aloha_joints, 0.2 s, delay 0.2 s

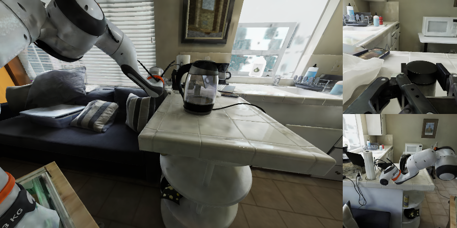R joints 37 57 -35 -78 -77 123 -52, 833 -35 89, 53 -85 -3, -85 -53 1, 44. Camera 116 -319 228, 75 51 -43, 57 -82 3
[0.639, 0.988, -0.615, -1.358, -1.343, 2.141, -0.904, 0.51]

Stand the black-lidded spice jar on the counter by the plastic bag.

[0.609, 1.004, -0.589, -1.306, -1.305, 2.131, -0.942, 0.04]
